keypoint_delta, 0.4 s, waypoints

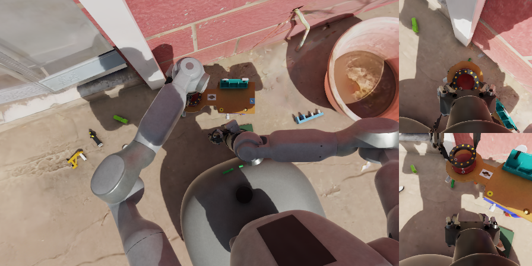R 69 1048 71, -30 92 25, 84 13 53, 66. L -33 987 211, 0 100 0, 51 0 86, 83. Camera 1142, 0 100 5, 100 0 0

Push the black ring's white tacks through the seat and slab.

R500500500496500498504500502 L500506500479500465520499535
